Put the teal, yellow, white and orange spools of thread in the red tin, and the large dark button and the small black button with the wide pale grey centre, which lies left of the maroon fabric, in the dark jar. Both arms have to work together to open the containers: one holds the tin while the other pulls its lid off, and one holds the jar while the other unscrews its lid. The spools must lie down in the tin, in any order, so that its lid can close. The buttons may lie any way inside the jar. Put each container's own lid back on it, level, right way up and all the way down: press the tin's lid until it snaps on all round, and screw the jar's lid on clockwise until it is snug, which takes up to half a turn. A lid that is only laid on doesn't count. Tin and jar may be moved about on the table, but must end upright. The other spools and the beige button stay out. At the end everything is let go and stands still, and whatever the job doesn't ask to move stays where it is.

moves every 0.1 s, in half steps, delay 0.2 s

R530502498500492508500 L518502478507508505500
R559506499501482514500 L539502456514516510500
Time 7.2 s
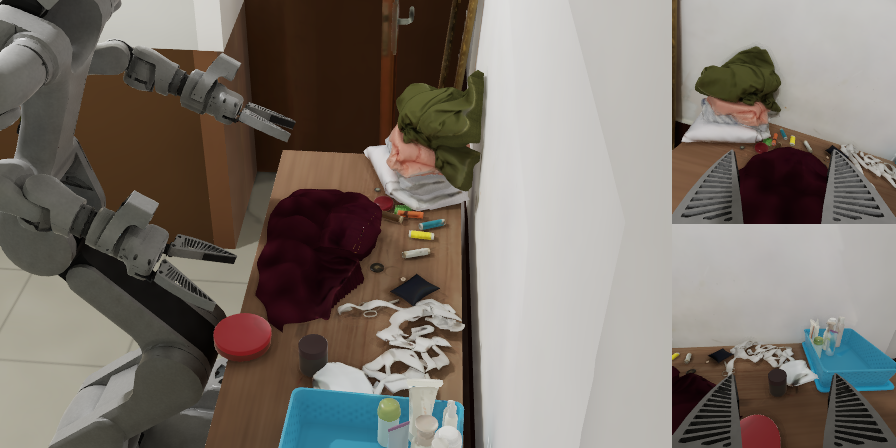C536 R458767571589541482481499402119e305724620 L482766698591537481493468405119e321723713

R569492501500482510500 L544494453514516508500e586608559
R566492504500482512500 L543492447513518506500e605606560
R564498504499480516500 L538496434516524507500
R555492502498484513500 L534492443513520506500
R547496503496486513500 L528492442511520502500
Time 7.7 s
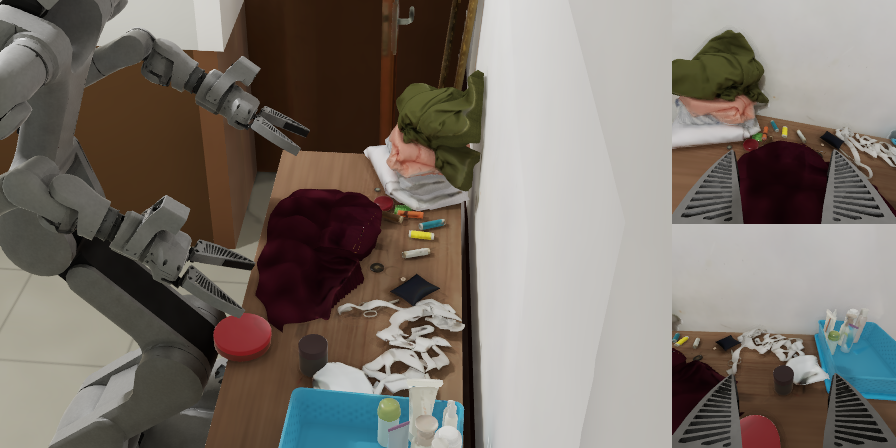C536 R469770571584554494495498400119e324749604 L489769688585547474483477404119e337742723

R540510505496484513500 L521496429511522502500e611552526
R524506496497492515500e558476318 L512498455508514500500
R517504491495496517500e554454319 L513498471508512500500
R513512493496492523500e572442320 L503508449507518503500
R517516491493490530500e593430322 L498512437511522502500
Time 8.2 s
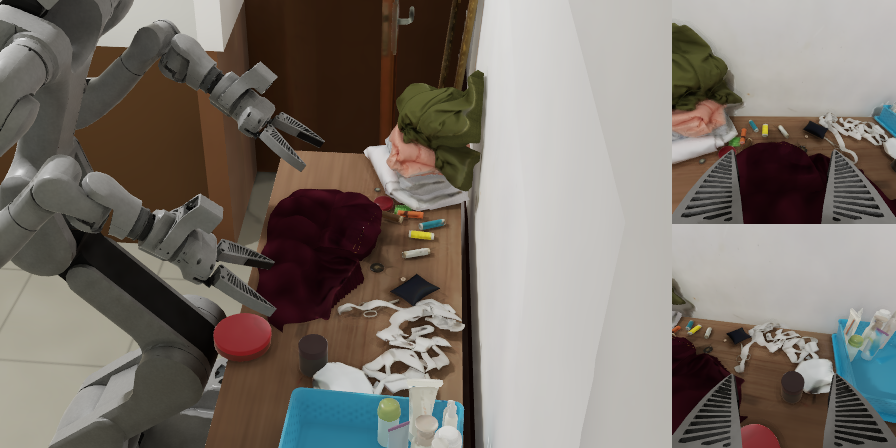C536 R478772573579561504507498400119e346758577 L493768675578552466469485406119e363756729

R518516486492488532500e599420333 L499512439513522502500e593492574
R514520485492488532500e595404344 L493512440510522500500e576484567
R511520482490490532500e582392361 L489512443509520496500
R512518477489492527500e569390389 L482512436505520495500
R511514482488494521500 L479514443503518495500e539468556
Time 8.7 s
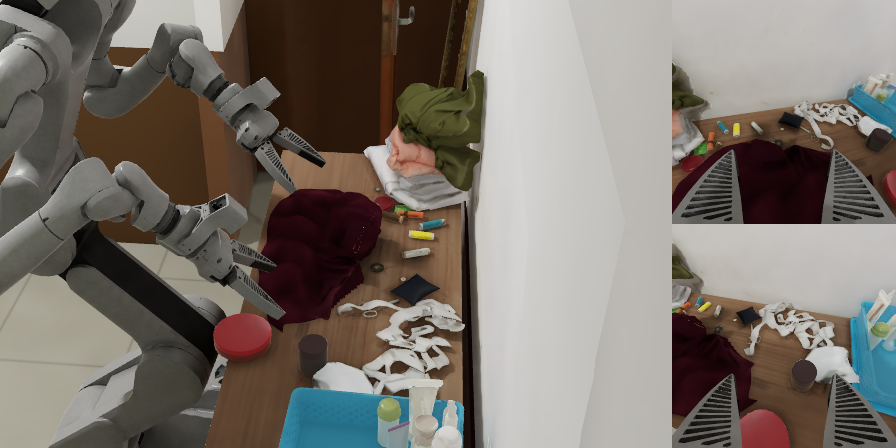C536 R480778577564576511517500401119e360745548 L491771658570556455452490413119e379755744

R500518498492494520500 L473516442503518495500e540460560
R503514493491494518500 L471518444503518493500
R502514498493494518500e556420461 L472516446501518494500
R504506497493496518500e560440473 L465520445499518494500
R507500493493498516500 L463522446499516494500
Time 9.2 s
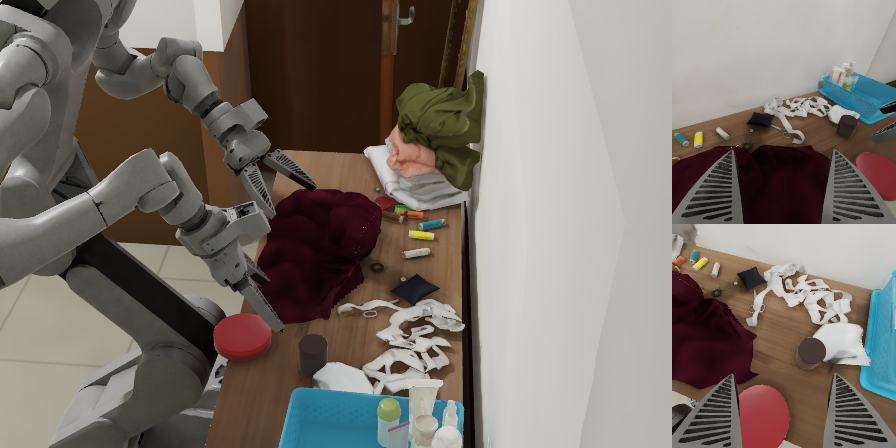C536 R477787578543590510525499403119e375725531 L484775642563554445437494422119e389748755

R512496498492496514500 L462526448499514494500
R498510513495494517500 L464524450499514492500
R497512515495494517500e560456493 L464522450497514493500
R500506508493496516500e559438489 L464524450497514493500
R505498505492498514500 L466528451497512493500
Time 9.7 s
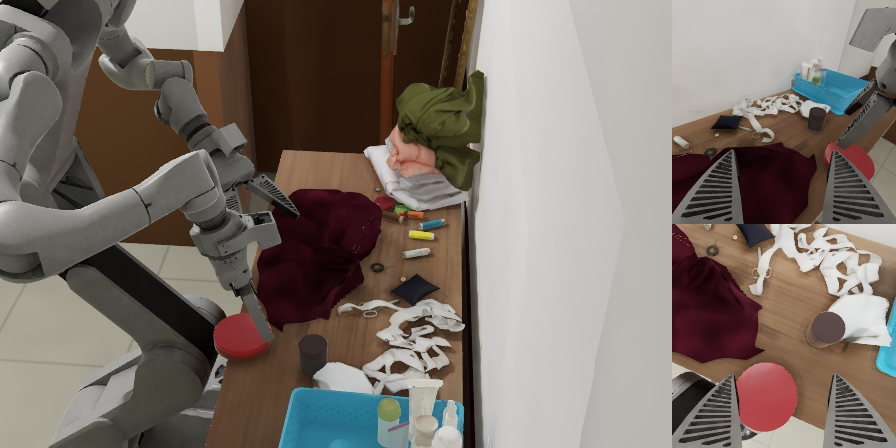C536 R470796581522597507529500404119e390719530 L473782627558550435427497432119e393745758

R508498509492498512500 L466528451495512493500
R507502513492498512500 L469530453495510493500
R501506514495498515500 L471534455494508491500
R499508514494498513500 L475532456495508493500
R498506513496498509500 L487518472497506496500
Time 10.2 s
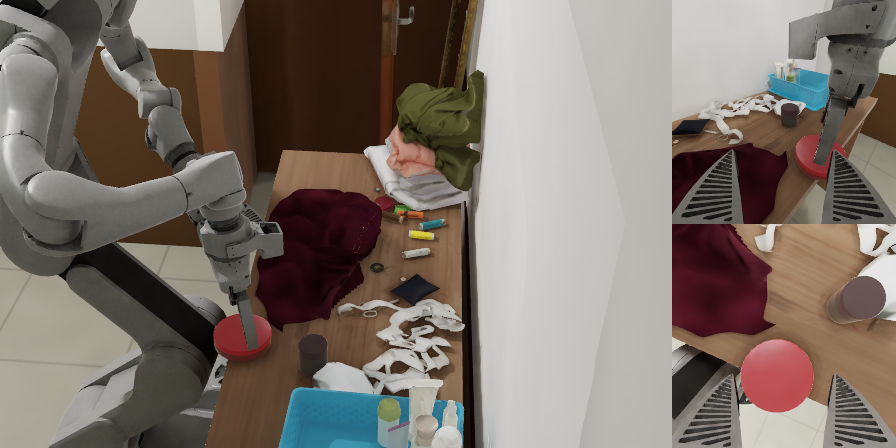C536 R463803583503600501532500405119e404708530 L463790614553544427420499441119e395746757

R510496508 L496516478497502496500
R507496503 L494520477495502495500
Re506470497 L494520477
Re507462495 L497516482
R520486500 L499510484
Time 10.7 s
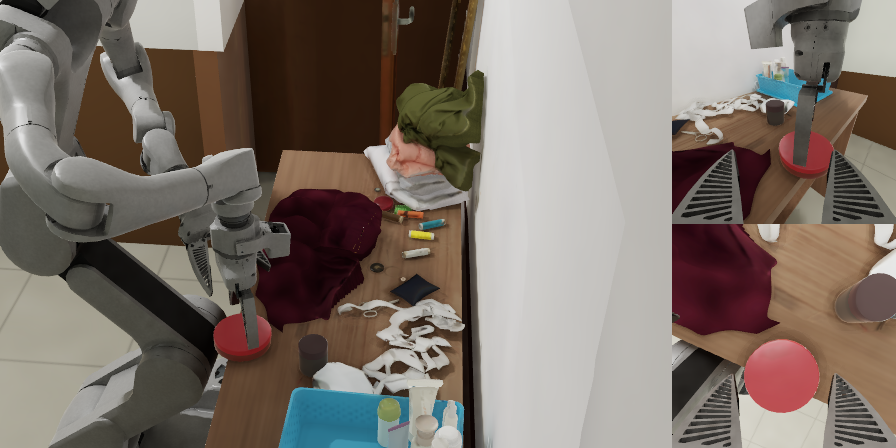C536 R461805585496600499533500406119e411704532 L458797607551540424417500444119e395749753

R514492501 L500508488497502496500
R502498502 L500506490
Re507464497 L498506490
Re509458496 L498504490
R524486500501500494500 L498504490
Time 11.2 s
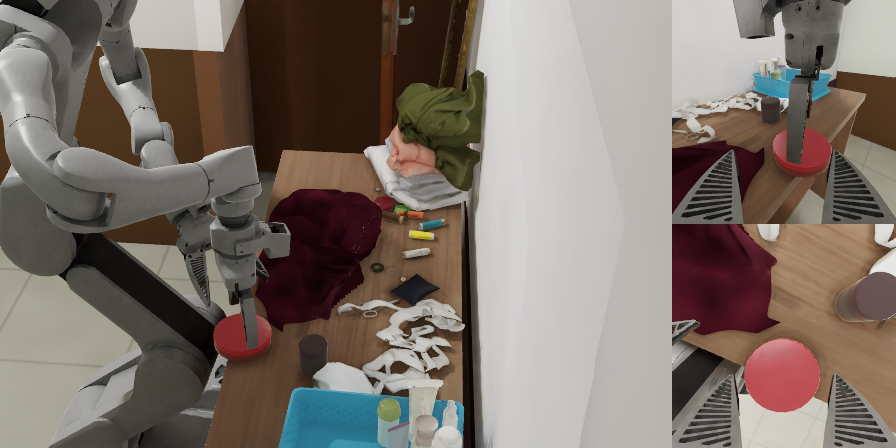C536 R461805585496600499533500405119e412700531 L457801605551539423417500444119e395751751

L499504492
R494504499 L501500494
R494504499e508470500 L503496495
Re508472500 L504496497
R514490501
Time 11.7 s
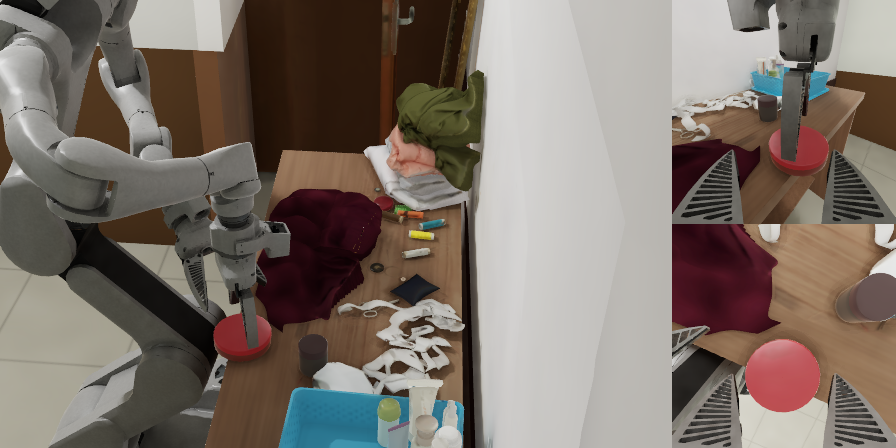C536 R461805585496600499533500405119e413696531 L457803603551539423417500444119e395752750

hold
R494504499 L502496498
R496504499
hold
hold
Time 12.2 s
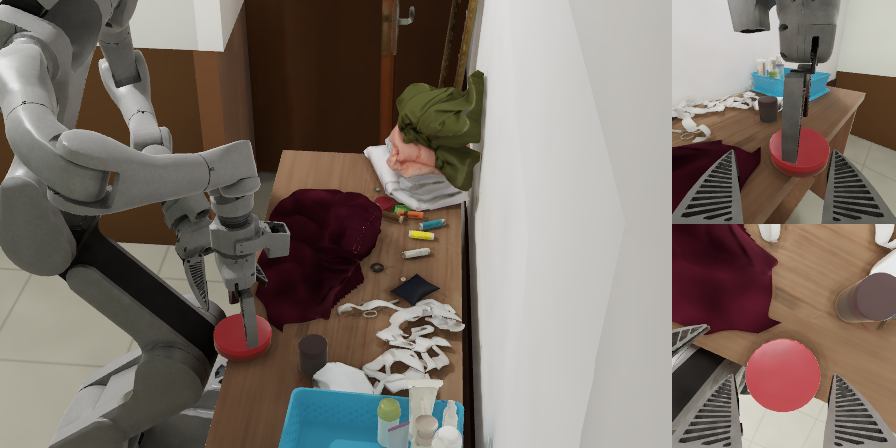C536 R462804585497600499533500406119e413693531 L457802603551539423417500444119e395752749

hold
hold
hold
R498522500
R496538501
R491532504
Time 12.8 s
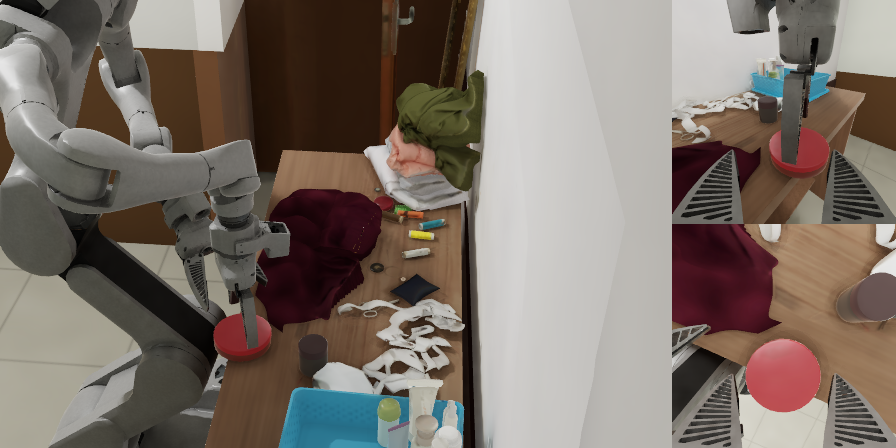C536 R463805585498600499533500406119e414693531 L457802603551538423417500444119e395752749

R491524504
R494522501e509492504
R494516501e509486504
R510498500
R506498499500500498465
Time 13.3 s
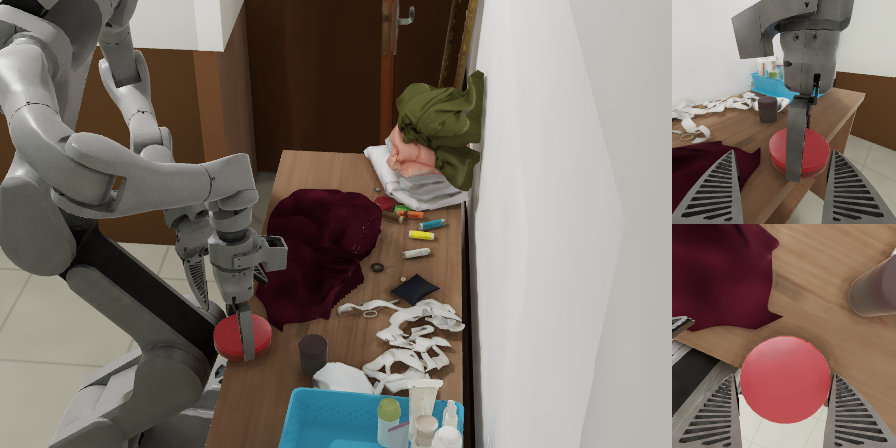C536 R461812586496600499533501406119e414695532 L457802603551538423417500444119e395752749

R500502500500500500465
R500500500500500500475
R500500500500500500475
R500500500500500500475
R500478500
R500456500
R498466498
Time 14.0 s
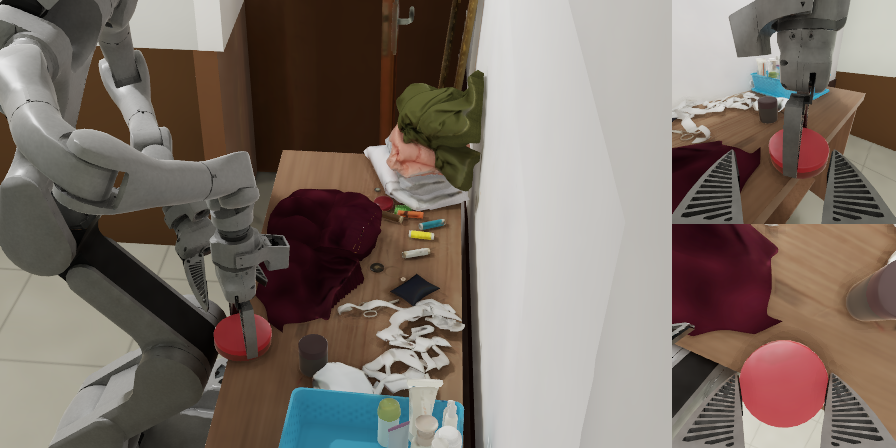C536 R462811586498600499533500406110e415693532 L457802603551538423417500444119e395752749

R500486498
R496496501e504490501
R496498501e505492503
R501496506
R499498504
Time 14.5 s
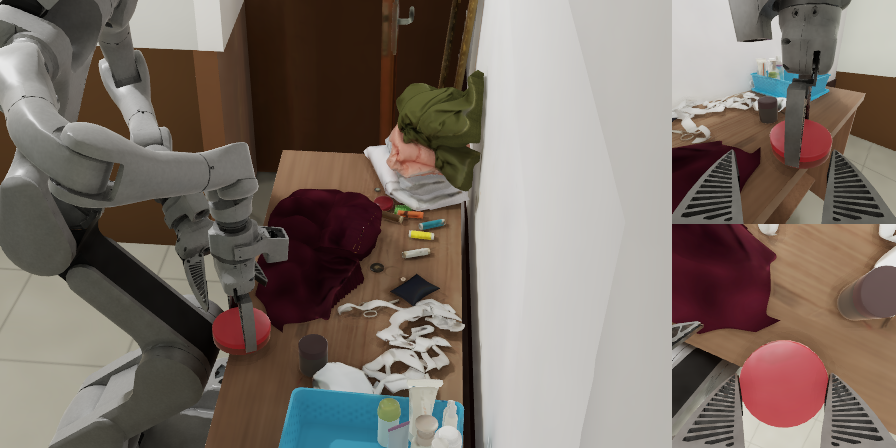C536 R462807585497600499533500406110e414690531 L457802603551538423417500445119e395752749

hold
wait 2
R518502486500490500490 L514512477
R538502473500478500490 L528524452
R544500463498476500490 L535524449
R536504465498478502490 L537524448
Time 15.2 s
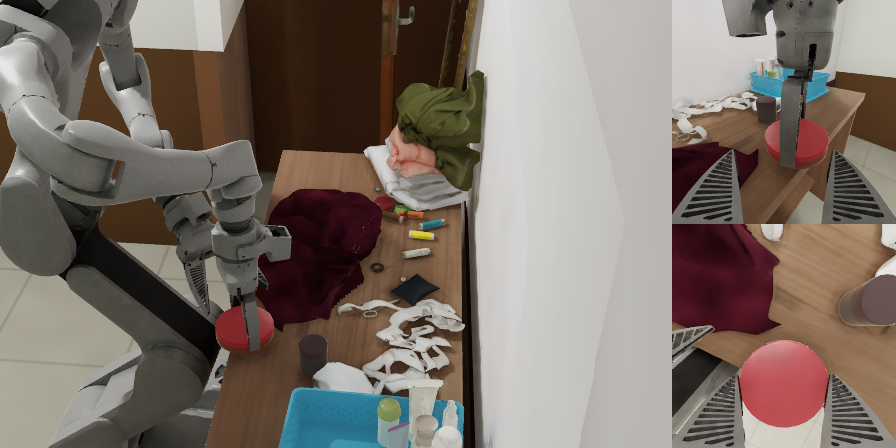C536 R465806584498600500537500407110e416690532 L458804600551538423417500445119e396754746

R536504465498478502490 L534524451
R527504471498480502490 L531520458
R518504476498486502490 L522516467
R508504486498494500490e509482504 L520512474
R501502494e507474503 L516508479
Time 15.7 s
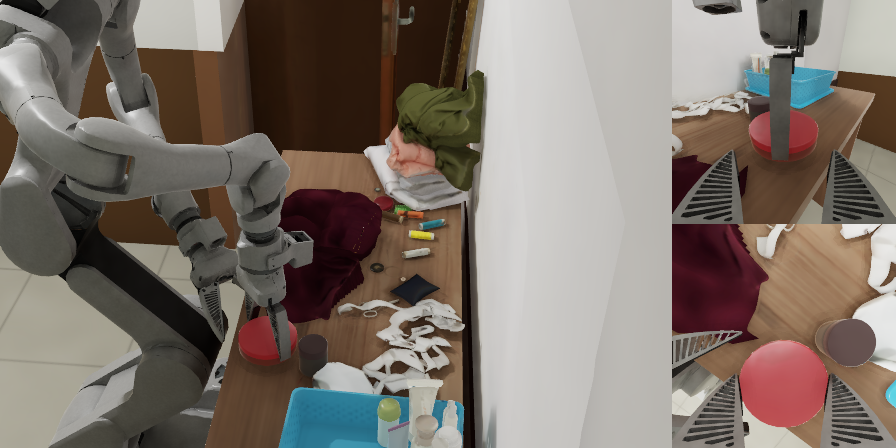C536 R475806577498600499554500416110e420690535 L466809588551538423417500445119e401760734

R512492500 L515504483
R509494502 L512504486
L508506488
L506508491
Re507478505 L505508495
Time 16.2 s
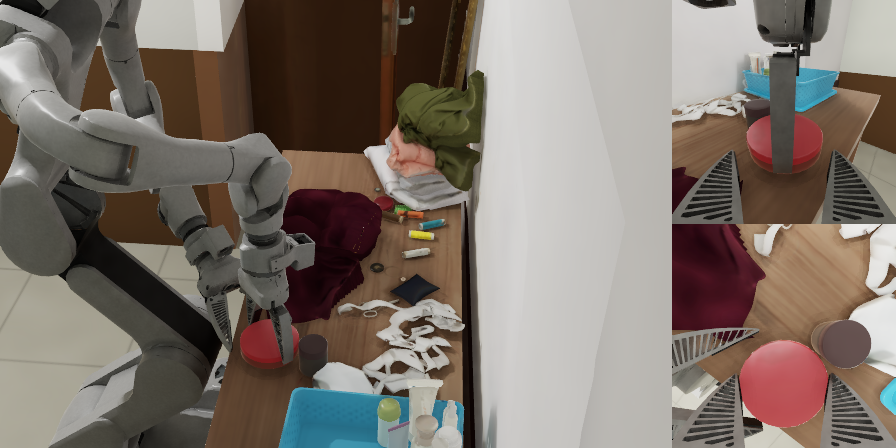C536 R475806575498600498556500417110e421688535 L470810582552537423417500444119e404761729

Re507474505 L505508495
R513492504 L505508493
L503506495
R495502497 L502506498
R496502499 L500506500
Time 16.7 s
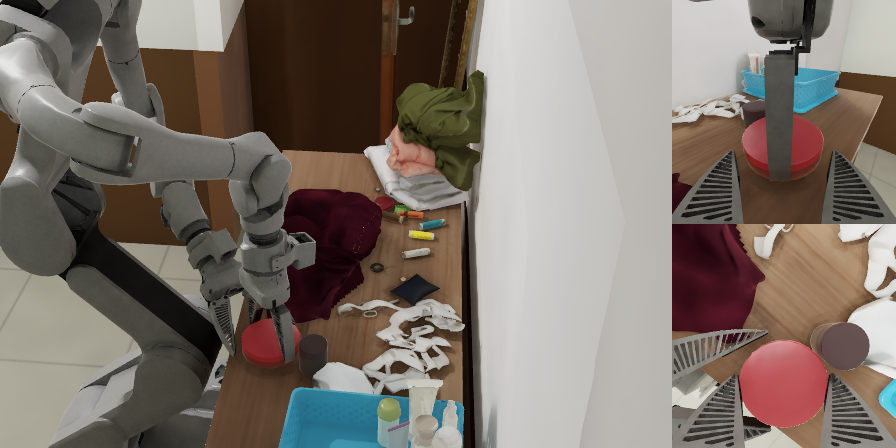C536 R476806576498600498556499417110e422685536 L471810580552537423417500444119e405762726

R496502499e505482503 L498506502500502500460
Re505484503 L498508502500502500460
R506496501 L503506504502500500474e492502500
L503506504502498500476e491502498
L498506502500498502477
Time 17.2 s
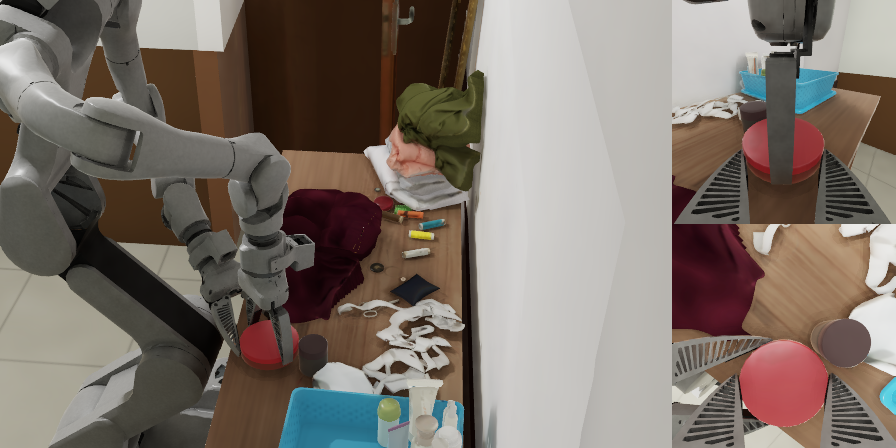C536 R475807575498600498556499417110e422683536 L471810580551537422416500445097e405762726

R496502501 L499506504500500502477
R496502501 L498506502
R496502501 L498506502
L498506502
L498506502
L498504502
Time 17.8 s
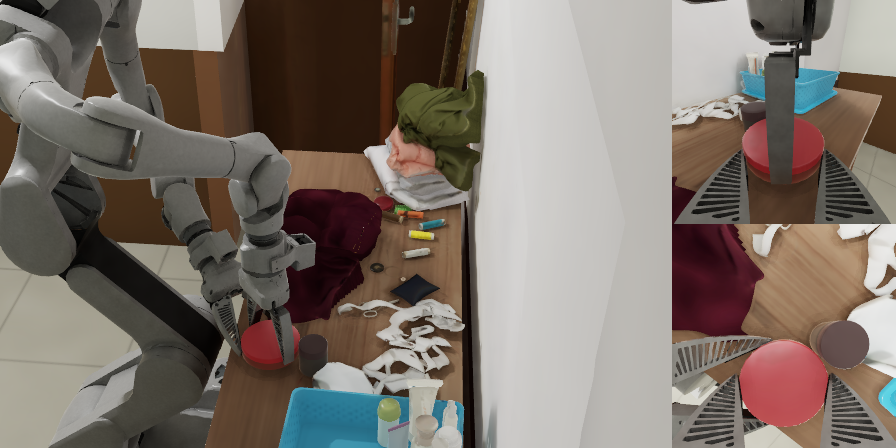C536 R476806575498600498556499417110e422683536 L471810580551537423416501445096e405762726

L498504502
L498506502
L498506502
R498494500 L498504502
R498486500 L498504502
R498476502 L498506502
R496468503 L496510503
R496452501 L496510503
R501440494e496456501 L498506502
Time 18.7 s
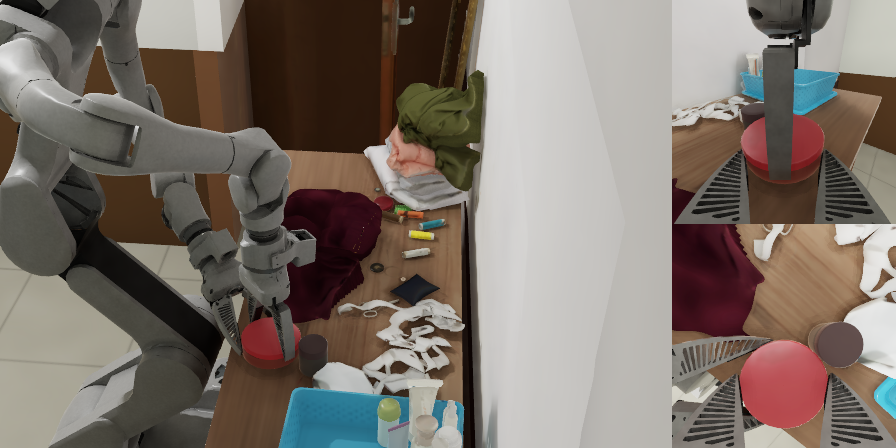C536 R476803576498600498556499417109e422681536 L472810580551537422416501445096e405762726

R505460495e498466502 L498504502
R507482495
R501498496
R499500496
R499500494
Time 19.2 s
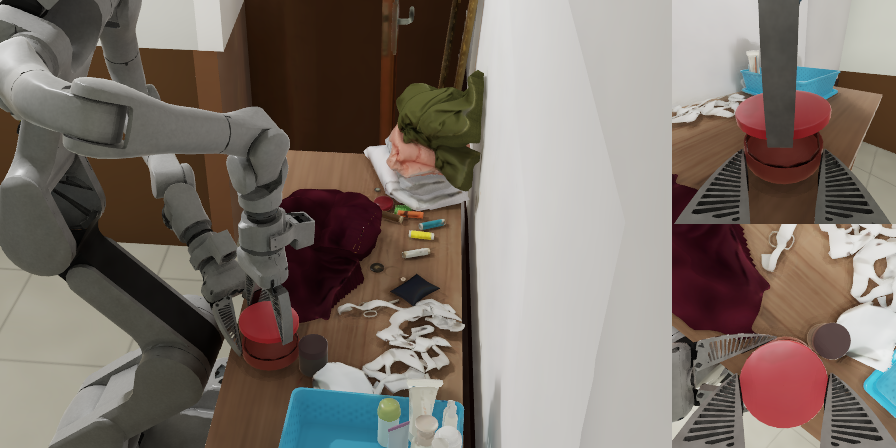C536 R476795576498600499556500417109e421675535 L471811580551538423416500445096e405762726

R499500494
R499500496
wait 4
R494498471500494500490 L500506500
R489496441500486500490 L500512500
R487496429500486500490 L500512498
R489496453500492502490 L500506498
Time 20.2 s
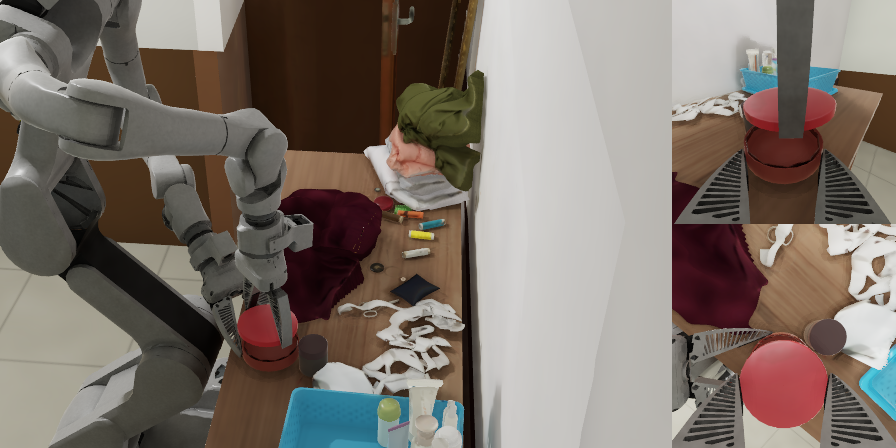C536 R475795572498600498559499419109e419675534 L471812580551538423416500445096e405762726

R492492455500492500490e471482487 L499500496
R490490437500488498490e458478483 L499500496
R500482435501486496490 L499500496
R505486460504490497490 L499498496
R504474465504490497490 L499496496500500498525
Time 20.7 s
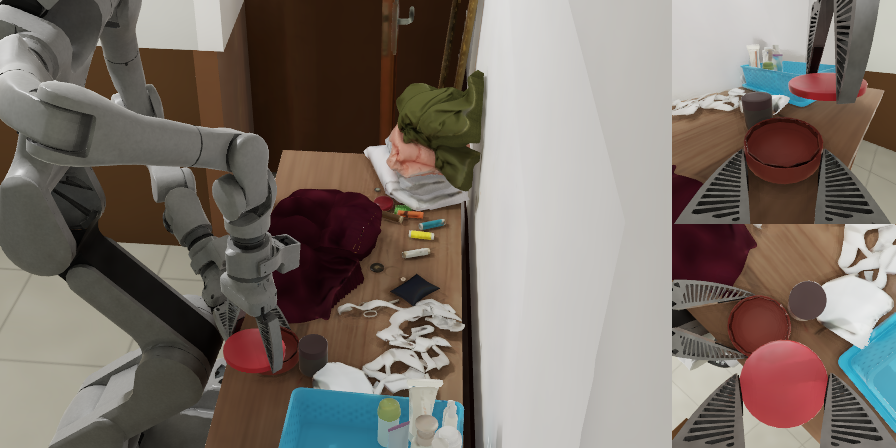C536 R470794555497600497567500426109e409673529 L471814581551538423417500445096e405762726

R501464449502486498490 L499496496500500498525
R502454445501486496490 L502496498500500498520
R508464464501490496490 L504498499
R508464466501490496490
R499462449500486498490
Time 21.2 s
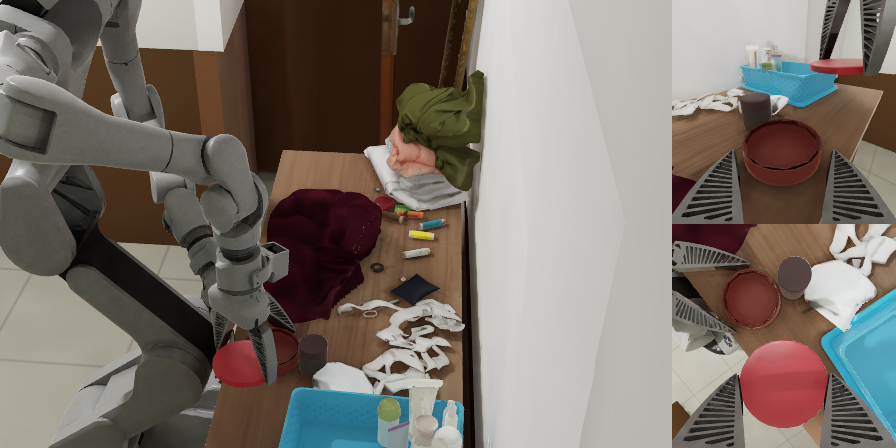C536 R468788543497600498575501434109e399670526 L471814580551538423416500445118e405762726

R502454443499484496490
R509464462501490496490e464512492
R514480485e480522493 L495470507
R504498497 L491442516
L487450519
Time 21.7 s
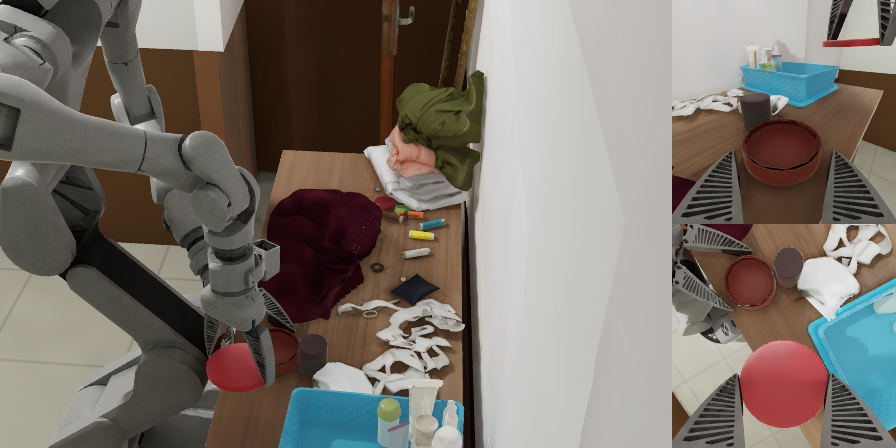C536 R467780532498600497581500441109e391668525 L471812580551537423416500445119e405762726

L506468531500500502460
L528472544501500504460
L533474547503500504462
Re496514499 L531472545502502502485
Re495516497 L531470545500502502494
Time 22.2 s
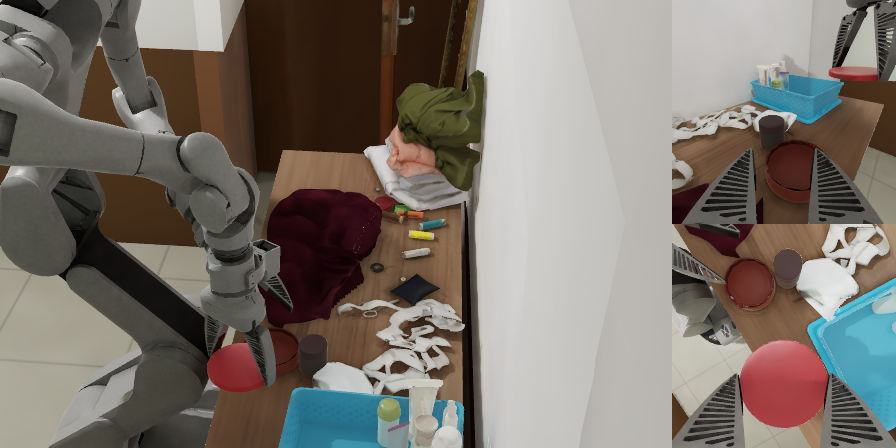C536 R467780532498600498581500441109e390669524 L475800587552537423417501444071e405760733

R494504503 L533470545e500486531
L532470543e501486528
L526474542
L528474544
L528472544
